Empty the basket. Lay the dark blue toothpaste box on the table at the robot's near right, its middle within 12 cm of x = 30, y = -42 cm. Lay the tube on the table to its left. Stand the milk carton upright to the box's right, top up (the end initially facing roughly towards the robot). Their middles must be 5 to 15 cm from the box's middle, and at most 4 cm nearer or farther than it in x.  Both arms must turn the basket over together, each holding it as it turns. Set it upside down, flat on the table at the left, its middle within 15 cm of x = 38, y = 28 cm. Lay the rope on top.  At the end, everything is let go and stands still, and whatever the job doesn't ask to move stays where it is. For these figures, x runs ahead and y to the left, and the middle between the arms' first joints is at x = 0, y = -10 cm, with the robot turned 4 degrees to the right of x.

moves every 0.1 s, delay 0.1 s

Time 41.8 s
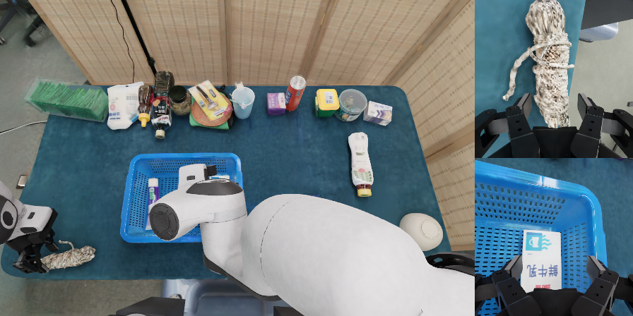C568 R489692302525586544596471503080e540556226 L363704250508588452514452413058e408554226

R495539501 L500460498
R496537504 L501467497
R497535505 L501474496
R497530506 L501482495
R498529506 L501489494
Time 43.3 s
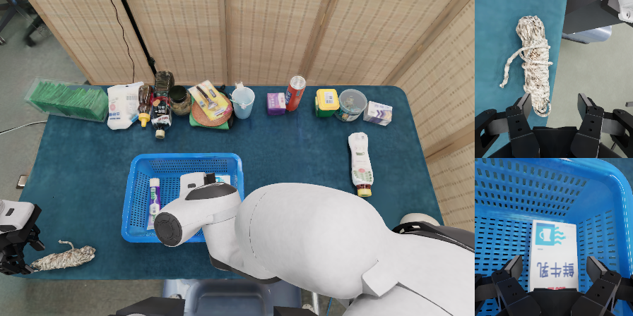C568 R487702301523586545596472504080e538561233 L364689250508589454514454412058e415549215

R501529505 L497501500
R501529505 L497502500
R501529505 L497502501
R501529505 L498502501
R501529505 L498502501
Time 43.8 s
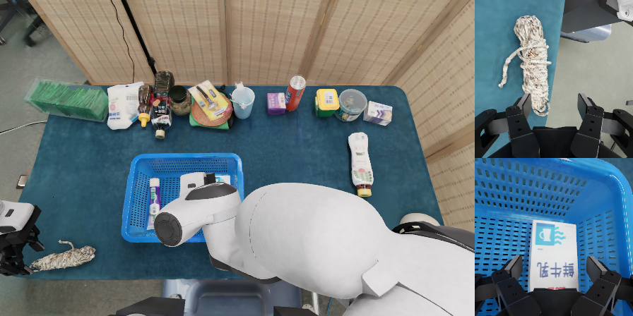C568 R487702301523586545596472504080e538561233 L363689249507589454513454412058e415549214

R501529505 L498502501
R501529505 L499502501
R501529505 L499502501
R501529505 L499502501
R501529505 L499502501
R501529505 L499502500
R501529505 L499502500
R501529505 L499502500
R501529505 L499502500
R501529505 L499502500
R501529505
R501529505
R501529505
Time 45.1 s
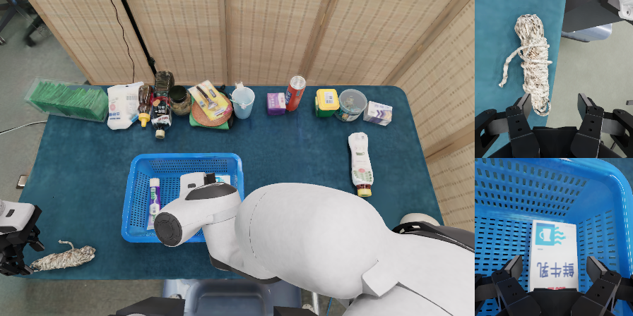C568 R487702301523586545596472504080e538561233 L363690249507589454513454412058e415549214

R501529505
R501529505
R501529505
R499514503498501497500
R498498502498501494500
R498499502498501494500
R497500502498501495500
R496506503499501497500
R496511503499501497500
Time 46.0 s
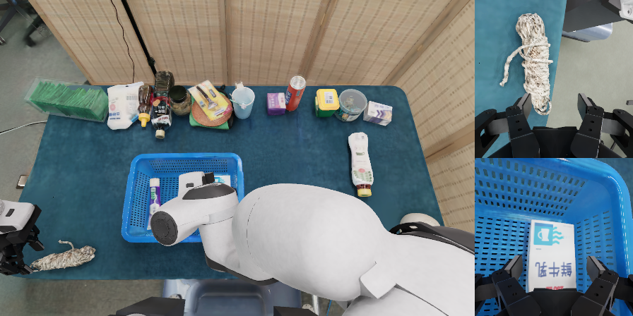C568 R488701301526586544595469503080e538561233 L363690250507589454514454412058e415549215

R496516503498501498500
R497519504
R497522504498501499500
R497521505
R498523505
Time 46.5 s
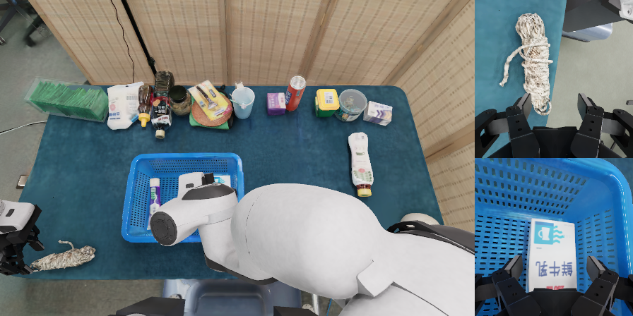C568 R488702301527586544595468504080e537561233 L363690249507589454514454412058e415549215

R499525506499501500500
R499526506
R499527506
R499525506
R499523505
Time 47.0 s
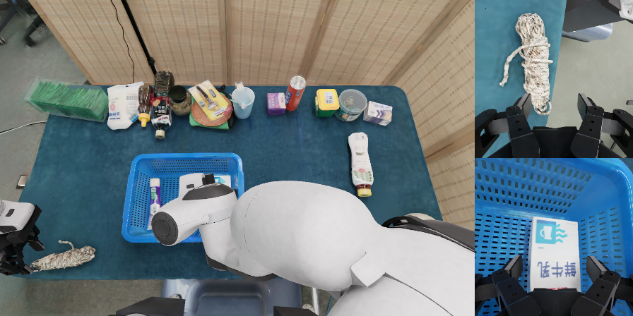C568 R487704301527586544595469504080e537563235 L363690250507589454514454412058e415549215

R499521505
R499520505
R499519505
R499519505
R499518505
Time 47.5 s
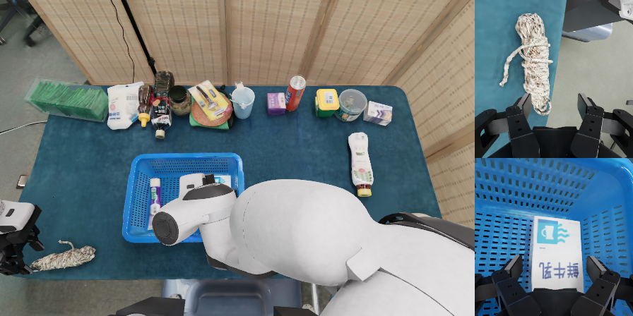C568 R487705301527586544595469503080e536563236 L363690249507589454514454412058e415549215

R500516504
R500514504
R500512503
R500509502
R500508501
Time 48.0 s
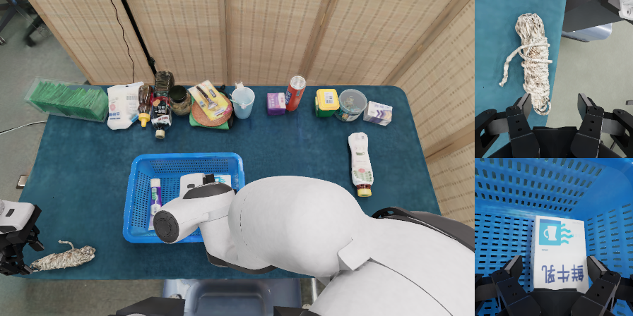C568 R487707302527586543595469503080e536565237 L363690249507589454514454412058e415549215

R500508501
R500508501
R500508501499500501468
R500508501499500501468
R500508501499500501471
R499507500499500501482
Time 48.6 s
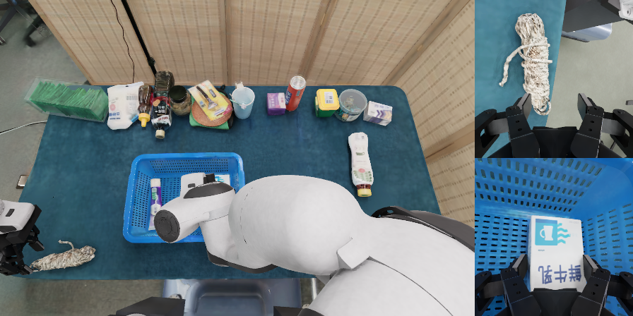C568 R487708302527586544595469503066e536565237 L363690249507589454514454412058e415549215

R499507500499500500482
R499507500499500500482
R499507500
R499507500
R499507500
R499507500
R499492500498500500490 L508497505502496502500
R499477500 L515495509503492503500
R500477500 L515494510503493503500
R500462499493500500490 L521492513505491504485
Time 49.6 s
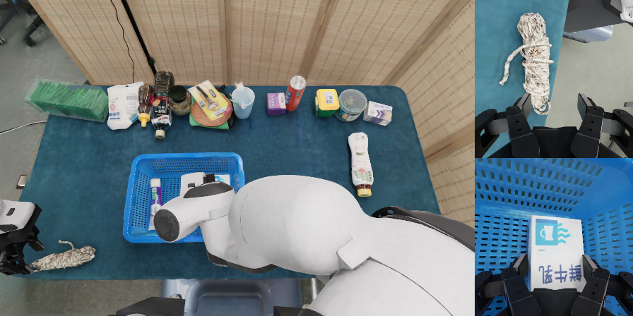C568 R488707302527586543595469503066e536565237 L363690250507589454517454413058e415549215

R499449499490499500490 L527489515506490504485
R498436500488499500490 L532487517508488505487
R498441501492498500490 L531488514508490503500
R501440499491498499490 L534487514509489503500
R503441495489499498490 L535487514509487503500
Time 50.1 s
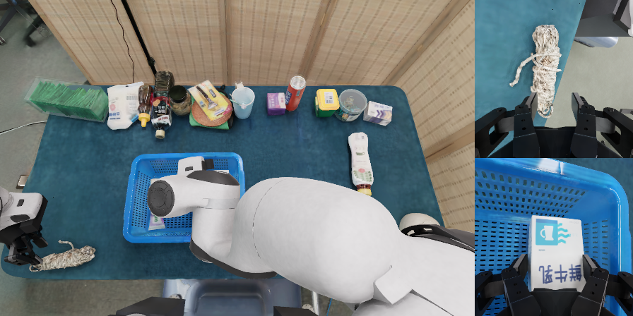C568 R487696303526591531595471505065e539560231 L367688254504590456529457415043e417548213

R503439493486499498490 L538487515510485504500
R502447495490499498490 L533490513509488502500
R507447494488498498490 L536489514510488503500
R513448490485498498490 L538489516510486504500
R515450488483499499490 L538488516510485504500
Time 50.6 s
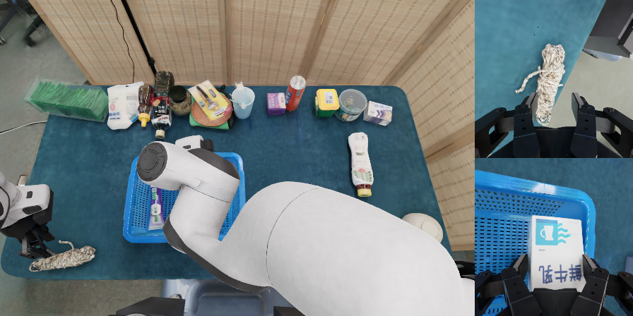C568 R489681303528595516595470509065e542555224 L375684259504592461543463418043e421547208

R524454488482499499490 L540487517511485505500
R532459486481499499490 L541486518511484505500
R533466484482498500490 L539487516511485504500
R537474482483498501490 L539487515511485504500
R538480481483498501490 L537488514511486504500
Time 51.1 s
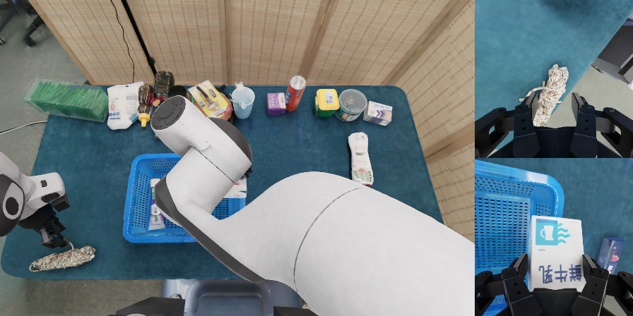C568 R502669301531595492594471515065e545553220 L385681266501595468560474425043e425546202

R541483479483499501490 L537489514510485504500
R530484482487499501490 L532491510509488503500
R530484483487499502490 L532491510509488503500
R531483482486498502490 L532492511509488503500
R536483480484499502490 L534491512510487503500
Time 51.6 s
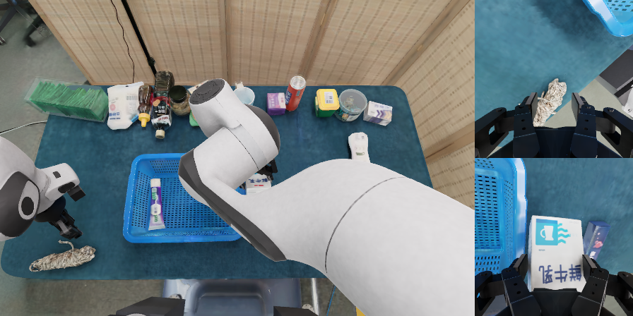C568 R516669298532592477594471518065e547552220 L392678270498596473571482432043e429546198

R527483483487499503490 L530492509509489502500
R528484484487499503490 L531493509509489502500
R529484483486499503490 L532493510509487502500
R533484482484499503490 L534494511510486503500
R523486485487499504490 L530494509508489502500
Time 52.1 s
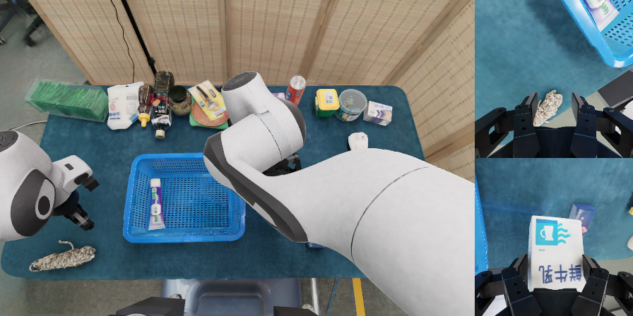C568 R532668294534587463594473522065e550553221 L400676275495597478580491441043e431546196

R524489486486500504490 L530495508508489502500
R526491486485500504490 L531495509509488503500
R531493485483500504490 L533496511509486503500
R523494490486500504490 L529496507508489502500
R525499491485499504490 L529497507508489502500
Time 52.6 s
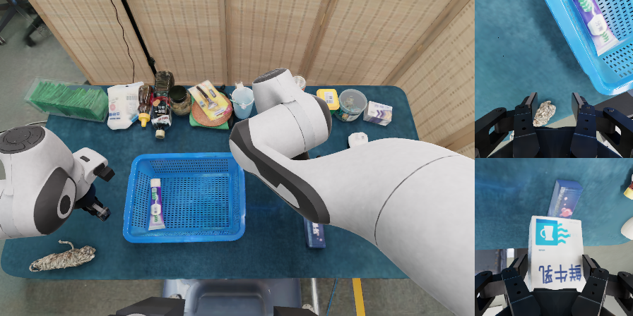C568 R546668289533579449594476524065e553554223 L408676280490598482587500451043e433546195

R527502492484499503490 L529497508509488503500
R533504491482498503490 L531497510509486503500
R526502494486498503490 L527497507508489502500
R526507495485498503490 L527498507508489502500
R526509495485498503490 L527499509508488503500
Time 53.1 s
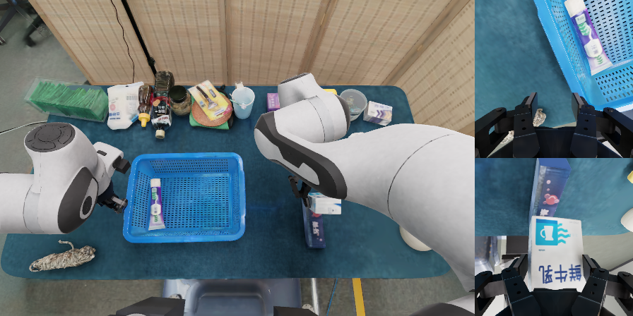C568 R559672285532570436595481526065e558558231 L416675284486598486592508463043e435546195

R529512493483498502490 L529499511508486503500
R522509496486498503490 L524500508507489502500
R522512496485499503490 L523501510506489503500
R523514497485499503490 L523503512506488503500
R527516496483499503490 L525505515507487504500
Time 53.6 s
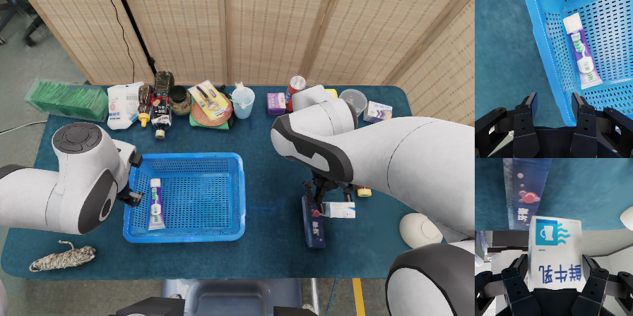C568 R571680282532558425595484528065e562565240 L424675287482598490596515477043e437546196

R520511498486499503490 L520506513505490504500
R520514498486499504490 L521510515505489505500
R519515499486499504490 L522514517506487505500
R517512500487499504490 L521514518506488505500
R511512501490500504490 L522519518506488504500
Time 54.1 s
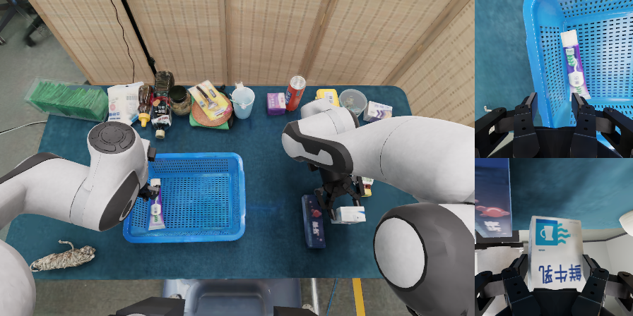C568 R582690279532546417595488530065e567575250 L432677291476597494597523492043e438546200

R505510503493500504490 L519520517505488504500
R500506504495499504490 L516520516505488503500
R497499504496499504490 L512517513504491502500
R496496505497498504490e505506503 L508517511503494500500
R495495505497498504490 L504516508502496500500
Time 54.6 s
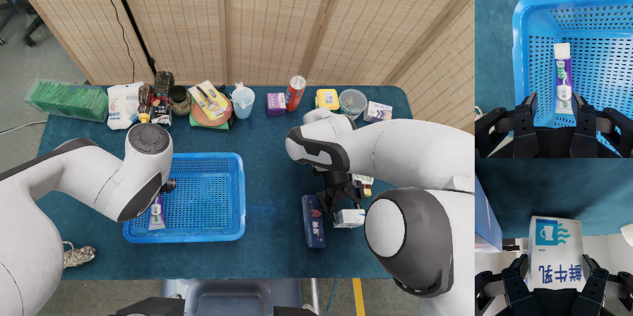C568 R585699279531541414595489530065e569583255 L439683296470595495595530507043e437547210

R495495505498499504490 L502515507502497500500
R494496504498500504490 L502514505502497500500
R494496504498500504490 L503514505502497499500
R494499504498500504490 L503513505502497499500
R494501504499500504490 L503513505502498499500
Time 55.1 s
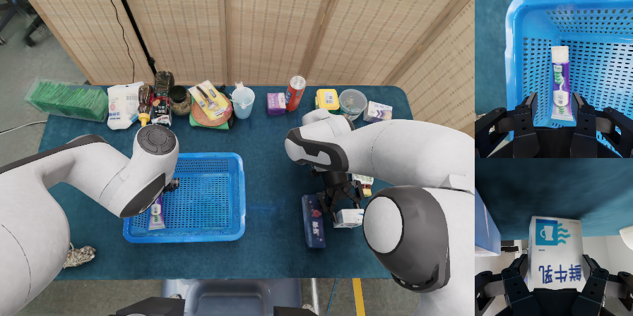C568 R586699279532540414595490530065e569585256 L439686297469595495595531510043e435548215

R494501503499499504490 L503510504
R494501503499499504490 L503508504
R494501503499499504490 L502505503
R494501503499499504490 L501503503
R494501503499500504490 L501503503
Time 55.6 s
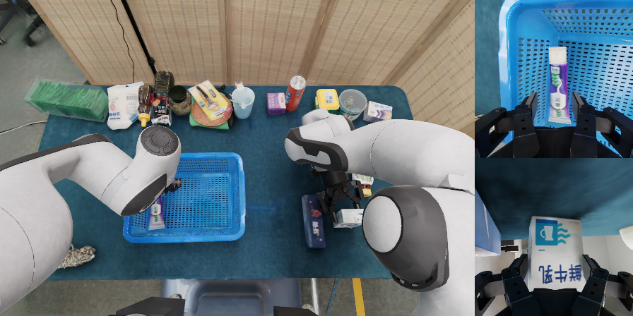C568 R586699279532539414595490531065e569585256 L439689297469595495595531510043e434548218

R494501503499500504490 L501503503
R494501503499500504490 L501503502
R494501503500500504490 L501503500
R494501503500500503490 L501502499
R494500502
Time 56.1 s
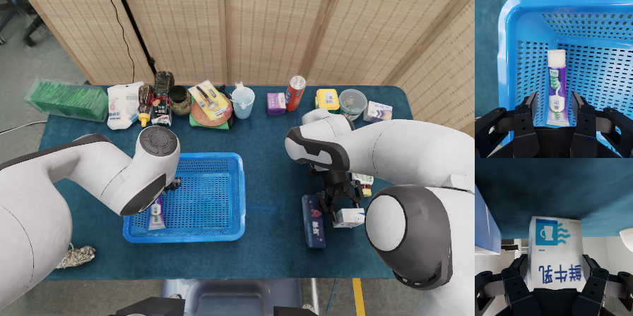C568 R586700279532539414595492531065e570586257 L439689298470595496595530511043e434548218

R495500502
R496500501
R497500501
R498500500
hold
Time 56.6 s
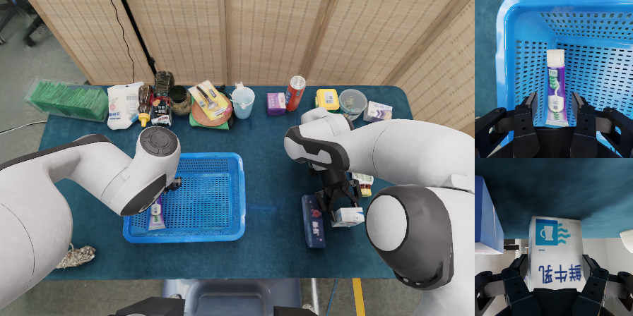C568 R585700280532539414595493532065e571586257 L440689298471595496595530511043e434548218

hold
R498500500500501500520
R498500500500501500520
R498500500500501500520
R499499499500501500510
R501497499
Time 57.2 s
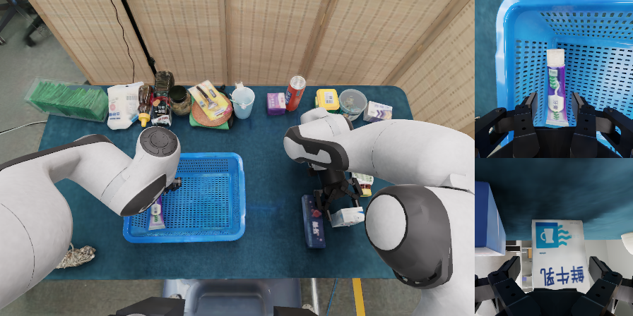C568 R584701280531540414595494531085e571586257 L439690298471595496595530511043e434548218

R502496499
R502496499
R502496499
R502496498
R502496498
R501496498
R497489508 L495513503
R494483516 L491524506500499501500
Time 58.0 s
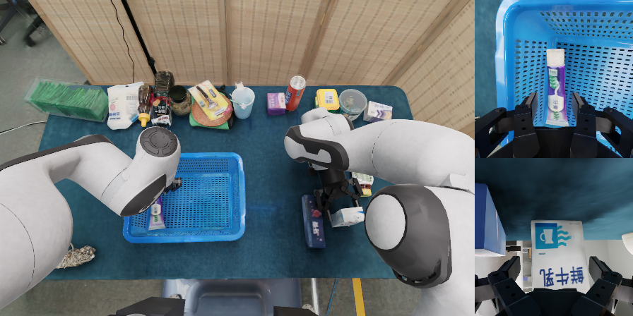C568 R584701280530540413595494530085e570587257 L439690298470595496595530511043e433549219

R493483518 L492527506
R492483521 L494533505498497498500
R492485520 L496534506498498497500
R493487519 L496531507498498497500
R495491515 L498525508498498498500
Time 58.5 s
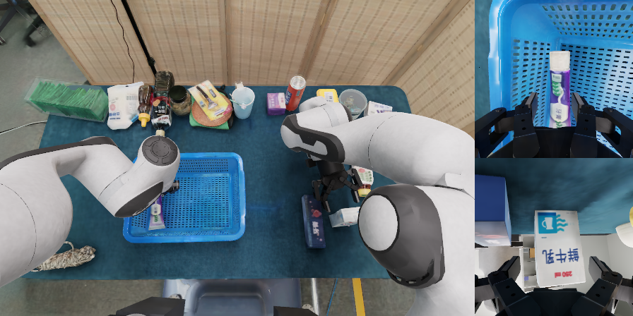C568 R582694286531540414595492530085e568587257 L436697298468595498594532512043e430550225

R497496510 L498522509
R499501505 L499519509
R500504502 L499517508
R501505501 L499517507
R500505501 L499516507
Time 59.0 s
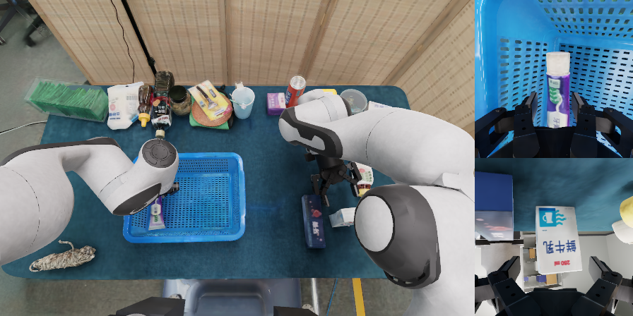C568 R581692289531541414595492530085e567587258 L435703298469595497594531513043e427553231

R501504501 L500516506
R501503501 L500515507
R501502501 L501513507
L501510507
L501508506
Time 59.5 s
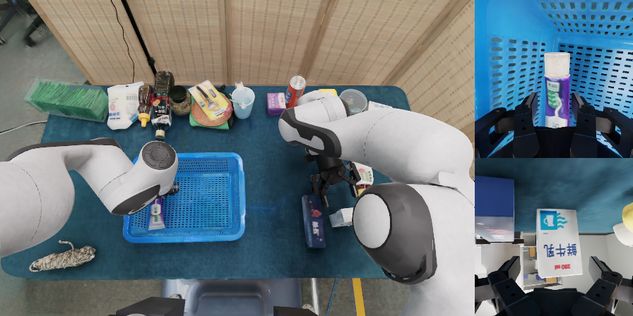C568 R581693289530540413595493530085e567588259 L434705298470595497594530513043e426554233

L501507506
L501507506
L501507506
L501507505
L501506504
